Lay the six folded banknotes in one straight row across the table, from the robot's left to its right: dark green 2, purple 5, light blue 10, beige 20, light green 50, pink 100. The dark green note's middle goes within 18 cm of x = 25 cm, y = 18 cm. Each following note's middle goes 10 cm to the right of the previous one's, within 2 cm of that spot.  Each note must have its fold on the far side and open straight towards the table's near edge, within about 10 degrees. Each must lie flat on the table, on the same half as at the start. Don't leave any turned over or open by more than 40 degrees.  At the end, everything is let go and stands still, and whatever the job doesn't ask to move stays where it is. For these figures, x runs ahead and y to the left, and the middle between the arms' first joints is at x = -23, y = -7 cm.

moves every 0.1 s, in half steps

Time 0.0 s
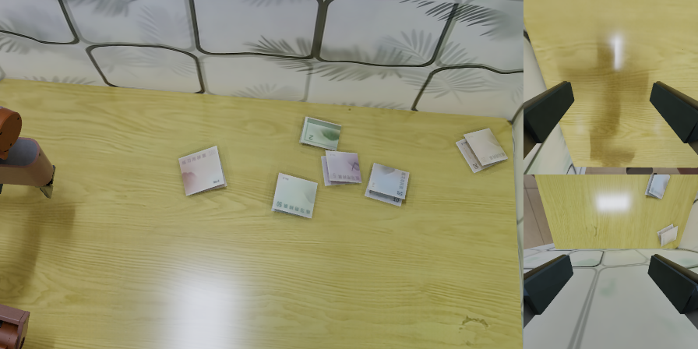C568 R590727316499600501509500600078e574600255 L394783353500600501600500491078e382763293

R489508509500500502500e499504510
R459530538501496510500e500518542 L502498502
R418560570504492520500e500536580 L504496502
R379588596505492528500e499558613 L502496500
R345614605503494536500e497584633 L502498500
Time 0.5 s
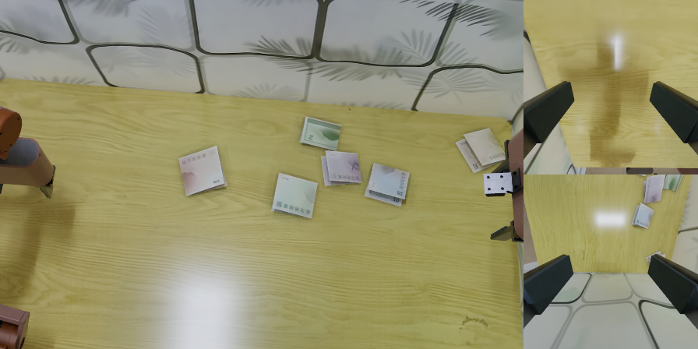C568 R571740331482598504505497600078e574609271 L394783353500600501600500491078e382763293

R319632606504498542500e496608643
R306642595504502544500e495628639
R303644579502506544500e494642627
R313638560498512542500e493650611
R333624542498516538500e492646587
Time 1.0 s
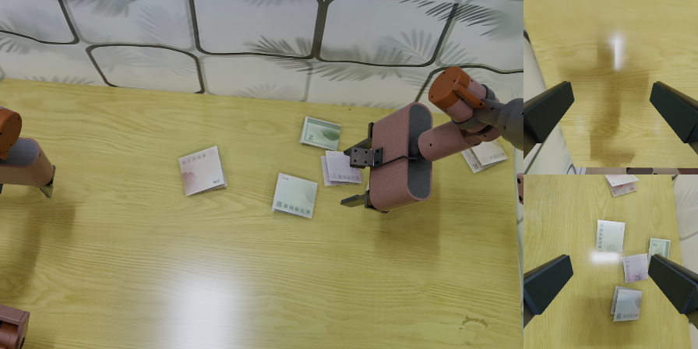C568 R524773354447585510511496599078e573639301 L394783353500600501600500491078e382763293

R362606527497516530500e492630565
R397582514494514523500e492604543
R438552504495510515500e494566525
R474524499497504506500e497528510
R492508499
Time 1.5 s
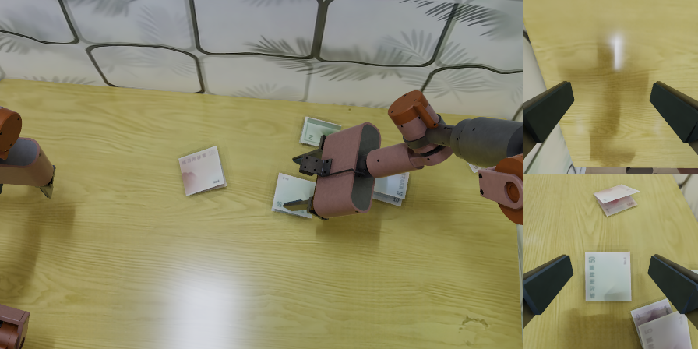C568 R507787357437576513520500598078e572658310 L394783353500600501600500491078e382763293

R496502498
R496504498
R498504498
R498504496
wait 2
R496512498
R494524497
R493528495502500498500
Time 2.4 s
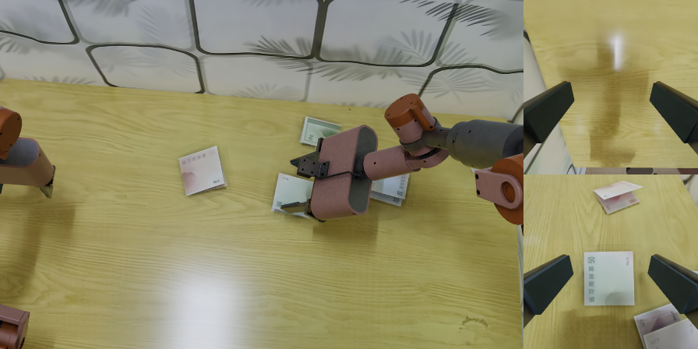C568 R506790357437577513520500598078e572661311 L394783353500600501600500491078e382763293

R493526495e521524510
R496528496e527530511
R498528498
R500522500
R500518500
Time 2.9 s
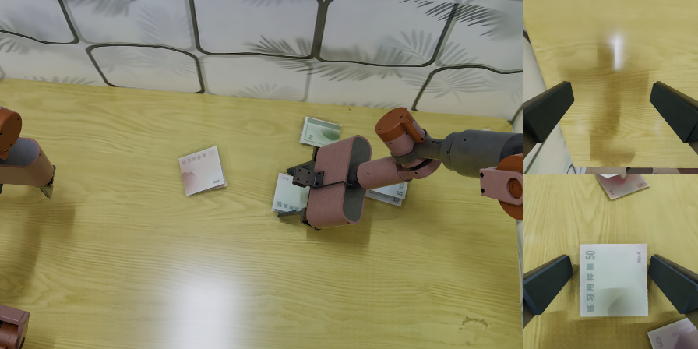C568 R504796356438577513520500598078e575667313 L394783353500600501600500491078e382763293

R500518500
R500516498e519520506
R500512500e521518506
R498504500
R500500502
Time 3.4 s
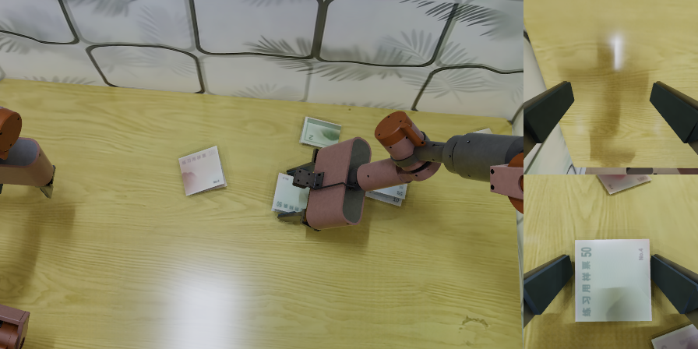C568 R504798356437577513520500598078e578670313 L394783353500600501600500491078e382763293

R502500502500500500484
R502502502500500500484
R502502500500500500494
R500502500500500500495
R500502500500500500495
R502500500500500500495
R502486500500500498505
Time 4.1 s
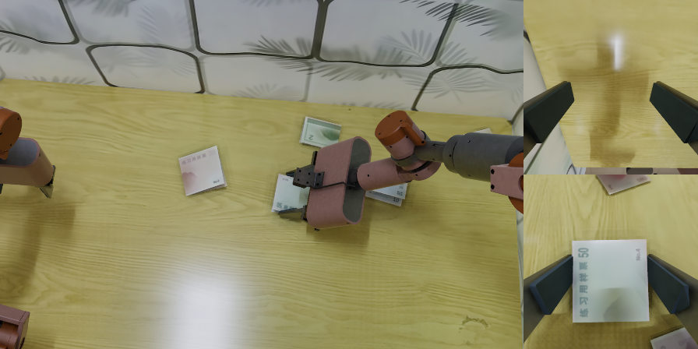C568 R505798356437577513520500598067e578669313 L394783353500600501600500491078e382763293

R502470500
R500456502e513464493
R500450500e517460492
R498466500
R500488502
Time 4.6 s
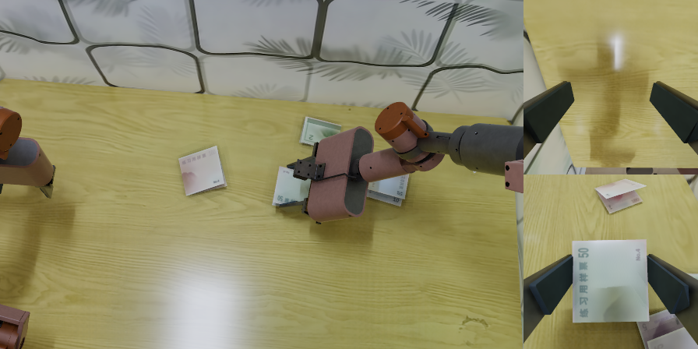C568 R505790356438577513520500598067e579662312 L394783353500600501600500491078e382763293

hold
hold
R500500496502494500500e504502500
R502502484506480497500e502502500
R509504469510462495500e496500500
R520508456513446493500e490498499
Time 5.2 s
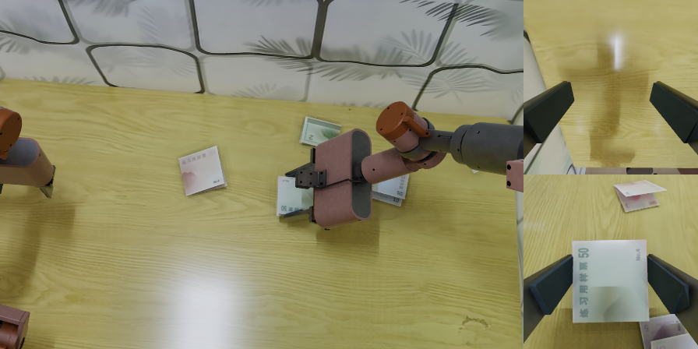C568 R506790351438578504499494600067e579662312 L394783353500600501600500491078e382763293

R533510447515432489500e488498499
R550512439515422487500e488496497
R568512435515414487500e486496497
R588510435511412485500e486496497
R605504440507412485500e486496497
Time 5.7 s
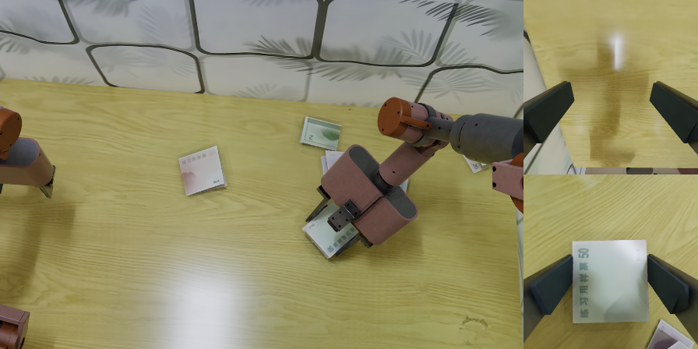C568 R523793334457586472430487570067e576661311 L394783353500600501600500491078e382763293

R616498449501414486500e486496497
R617492459496422484500e486498497
R610486469495434486500e486496497
R594480479493446489500e490496497
R575482487493460489500e492498499
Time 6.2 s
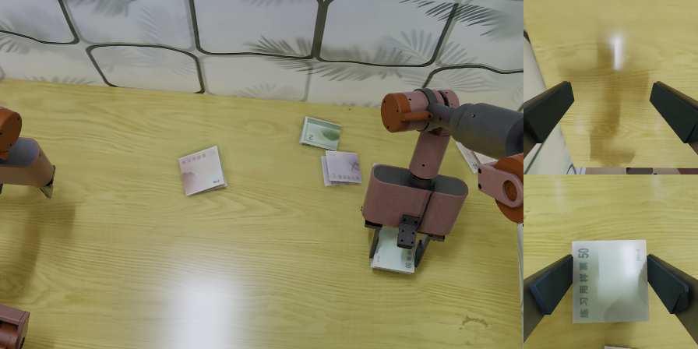C568 R550790324490587451401498516067e573661311 L394783353500600501600500491078e382763293

R544488494495478494500e496498498
R516496498498492498500e498498500
R504498502
hold
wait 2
R500512500
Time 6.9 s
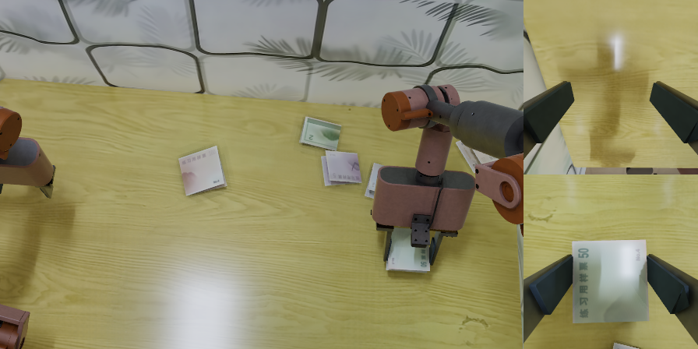C568 R554789324495586450400500509067e573661311 L394783353500600501600500491078e382763293

R500524500
R500530500
R500530500e537528510
R500528500e547528512
R496520500
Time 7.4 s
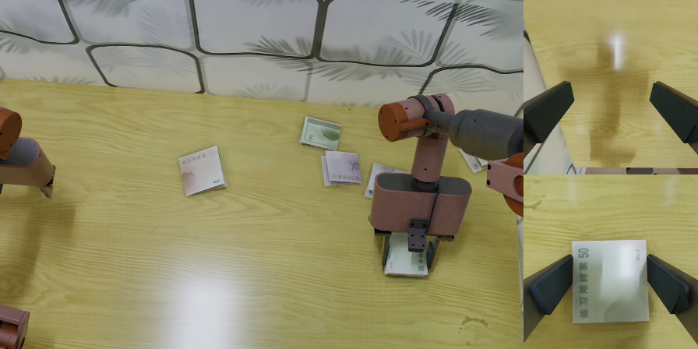C568 R554795324496586450400501508067e577667313 L394783353500600501600500491078e382763293

R496516498
R500510500502500500514e518508502
R500504500502500500512e518504502
R498500500500500502505
hold
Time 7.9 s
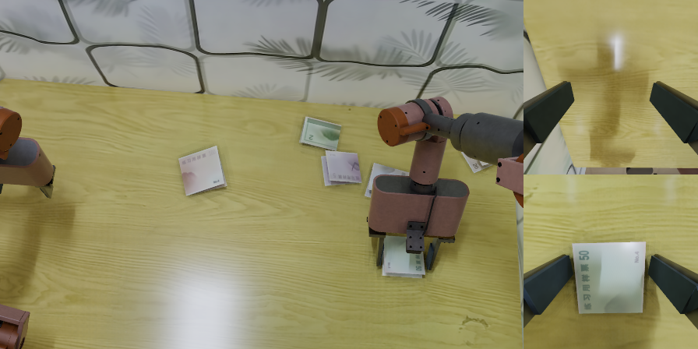C568 R553797324496587450400500508078e580668313 L394783353500600501600500491078e382763293

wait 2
R500480500
R500460500
R500446502
R500442502e531462491
R500464500e530480495
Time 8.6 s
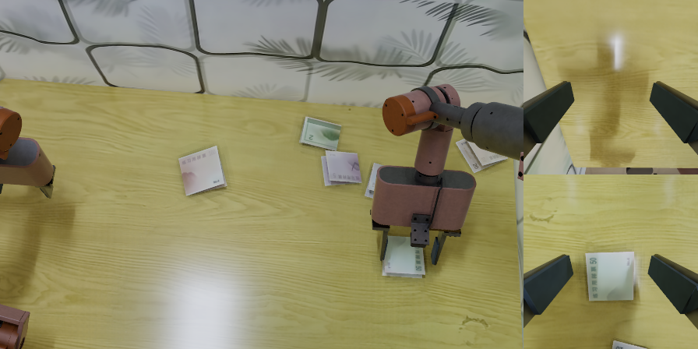C568 R554787324496587450400500509078e583662312 L394783353500600501600500491078e382763293

R500488500
hold
hold
hold
L511502507502506500500e500500500
L539506524508524495500e502500502
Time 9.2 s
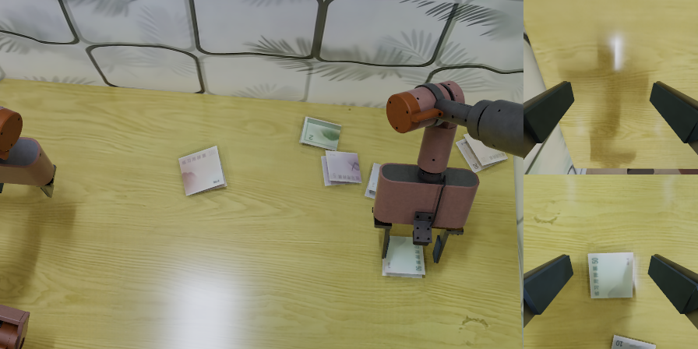C568 R554786324495587450400500509078e585661312 L396783355501600502599499487078e382763293

L575510545517546492500e504500502
L612514558523562490500e506500503
L644514556529576487500e509498505
L669514548531584485500e509498505
L684512531533584483500e511498505
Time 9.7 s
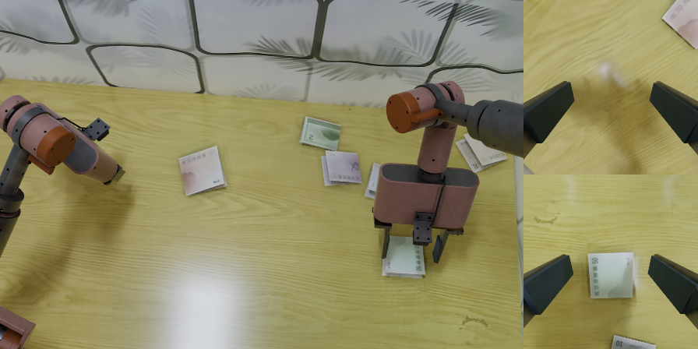C568 R554786324495587450400500509078e585661312 L430786368520596521571500429078e384763295

L686508512533582483500e511498505
L674504495531574483500e511498505
L649502482527562485500e511498505
L613500479521546490500e508498503
L569502483511528493500e506498503
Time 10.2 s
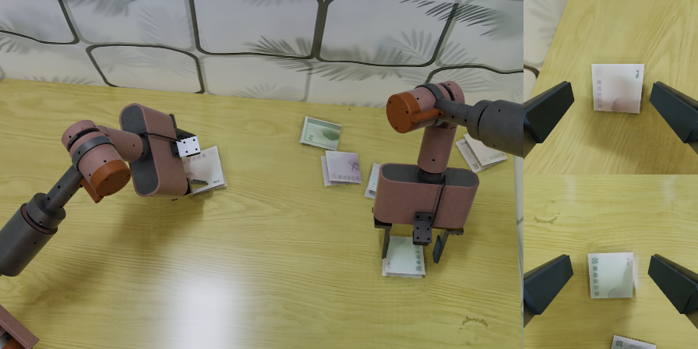C568 R554786324495587450400500509078e585661312 L468786366545586524523515404078e386762295

L527502493504510498500e502500502
L506500497
hold
hold
hold
L502512502
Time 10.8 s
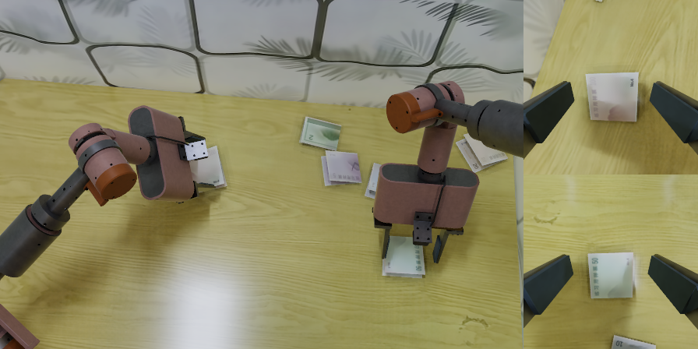C568 R554786324495587450400500509078e585661312 L470787366546586524521516404078e387763295

L504524504
L506530501
L506520499
L502520502
L500526504
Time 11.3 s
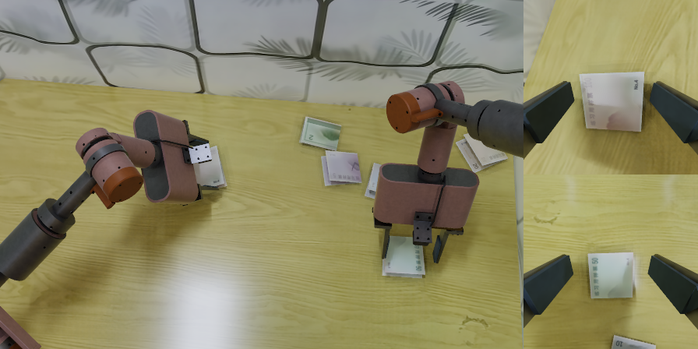C568 R554786324495587450400500509078e585661312 L471792367546586524521516404078e387764294

L498520502e488498501
L498508504e489494507
L497504508
L497502510
L497502512
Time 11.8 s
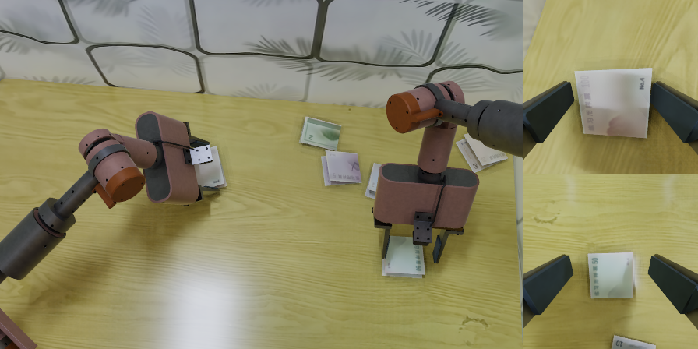C568 R554786324495587450400500509078e585661312 L471795368546586524520516403078e386763295

L499508508490500497500
L498514504482500496500
L498514504480500496500
L500510502480500496500
L500512502488500497500
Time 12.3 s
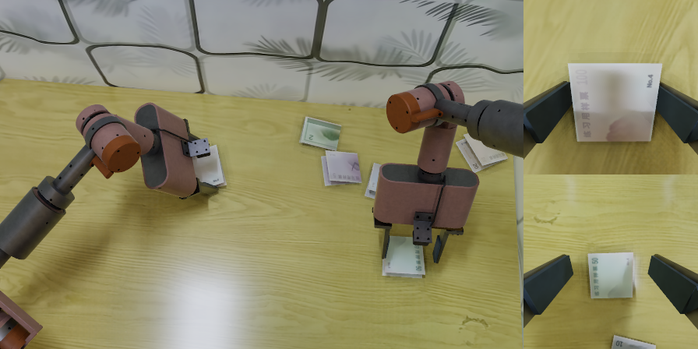C568 R554786324495587450400500509078e585661312 L470798369548587511520501402078e387760299

L500516502
L498510500
L498502500e488494505
L500500500500500500490e490494505
L498500500500500500490
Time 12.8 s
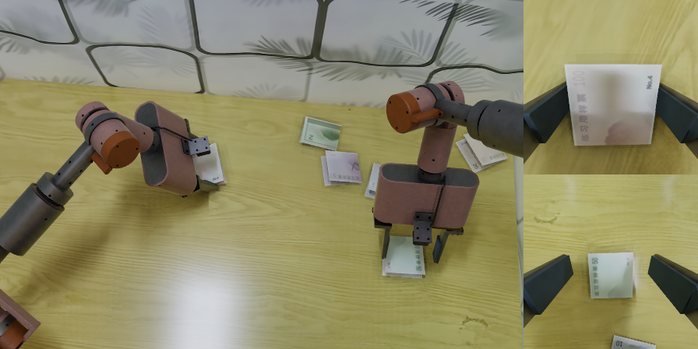C568 R554786324495587450400500509078e585661312 L471798369549586510521500402075e386759300

L500500500500500500494
L500502500500500500494
L500500500500500500494
L500486500500500500504
L500472500
L500452500
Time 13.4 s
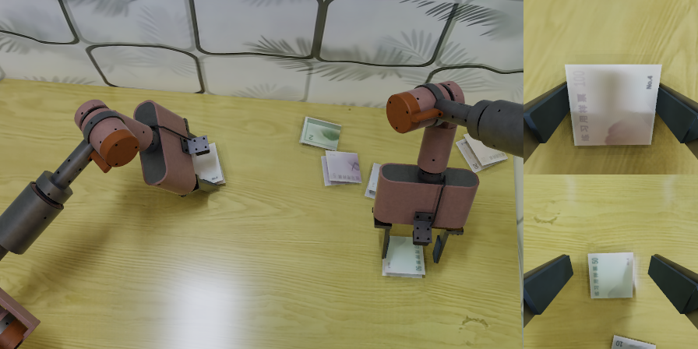C568 R554786324495587450400500509078e585661312 L470796369549587510521499402075e386758301

L500440500
L500436502
L502436502
L502460502
L500486502
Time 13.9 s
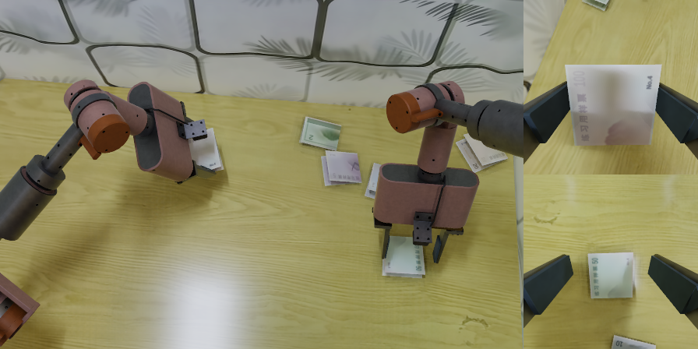C568 R554786324495587450400500509078e585661312 L470783370549587511521500402075e387754305

hold
hold
hold
L530508479498508500500e516502500
L601528426496526500500e552506497
L681544356496550500500e595508489
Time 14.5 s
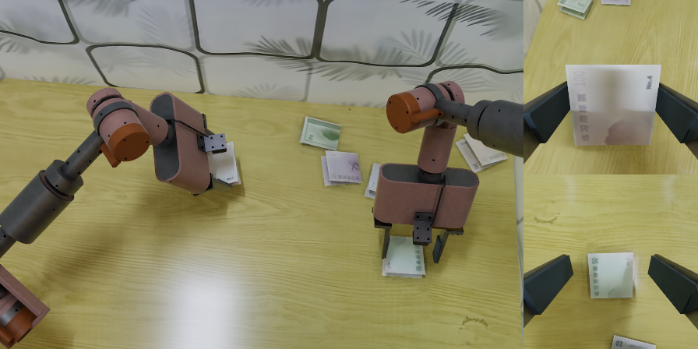C568 R554786324495587450400500509078e585661312 L483786360549587503508499400075e394755304

L722546302498564500500e627506482
L716530282500566500500e632498475
L674514304504558498500e616492475
L610504369504538498500e576492481
L545500443500516500500e533496491
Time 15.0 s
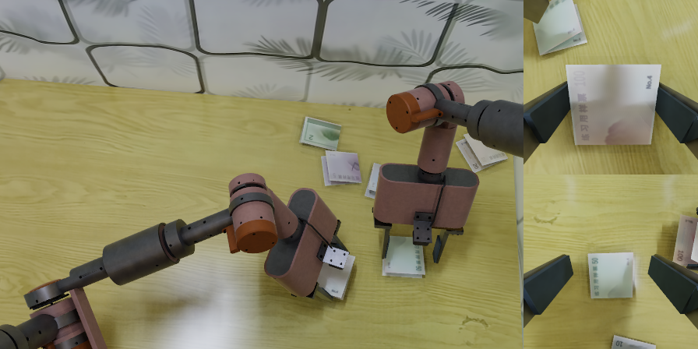C568 R554786324495587450400500509078e585661312 L525792317547586481463500407075e419754300

L509500489
hold
hold
hold
L502512500
L502524500502498498500
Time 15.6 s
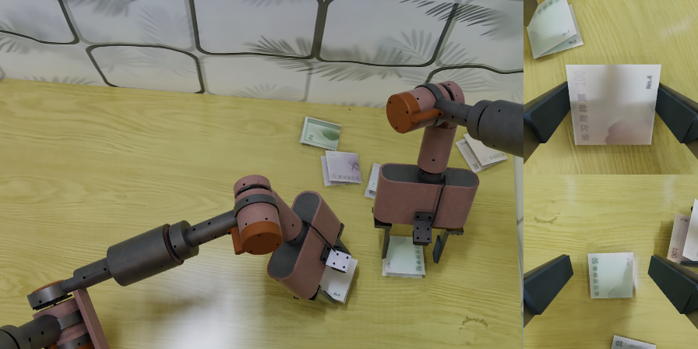C568 R554786324495587450400500509078e585661312 L526793317546587481463500407075e420754299

L500528498
L498520498
L500514500
L500514500e495498507
L500508500500500500514e495496507
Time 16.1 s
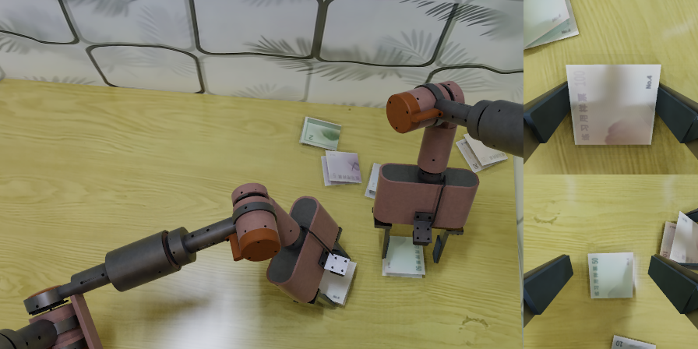C568 R554786324495587450400500509078e585661312 L526798316547586482463500407075e418756298

L500504498
hold
hold
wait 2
L500480500
L500460500
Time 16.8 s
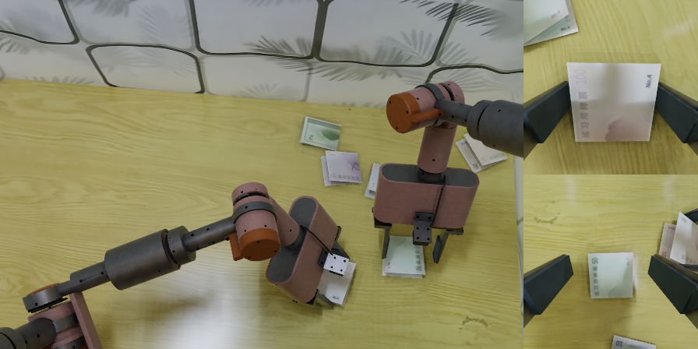C568 R554786324495587450400500509078e585661312 L525797317546587482464500407078e418755299

L500448500
L500440500
L500464502
L502488502
hold
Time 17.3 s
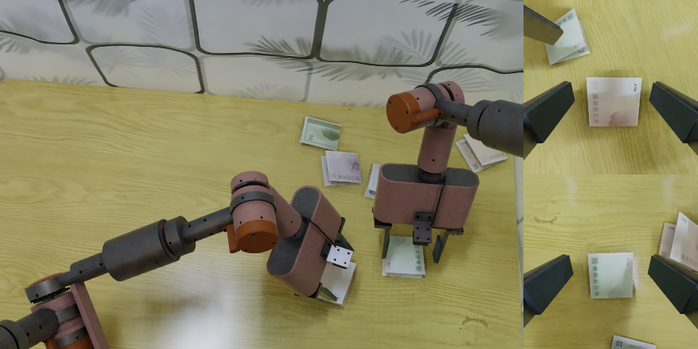C568 R554786324495587450400500509078e585661312 L526787317547586482463501407078e419753302

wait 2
L487500509500498504500e496500500
L450500539503494510500e482504504
L399498574506486516500e464508505
L349496603506476524500e446512507
L306488617507470529500e436512508
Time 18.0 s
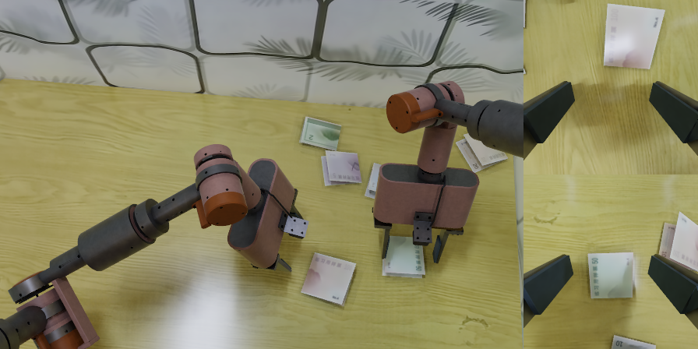C568 R554786324495587450400500509078e585661312 L501787332535593490475499403078e412754302

L272480616507466533500e430510507
L250472600505460534500e426510505
L246466577503458534500e426508503
L260460549501458532500e432504501
L293460524499462528500e444502499
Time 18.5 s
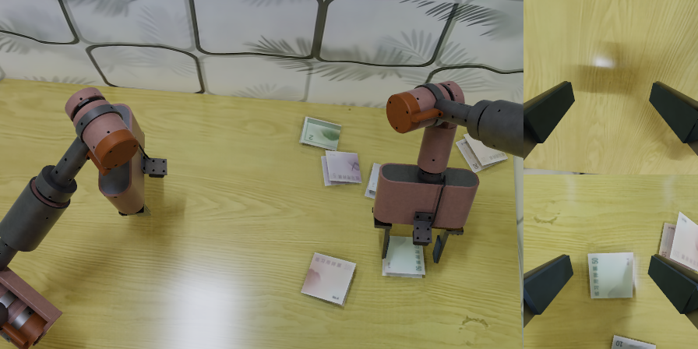C568 R554786324495587450400500509078e585661312 L440779352507600500509499400078e395756303

L342466507498470520500e456500500
L404478501499482512500e472500499
L462490500500492504500e488500499
L494498499
hold
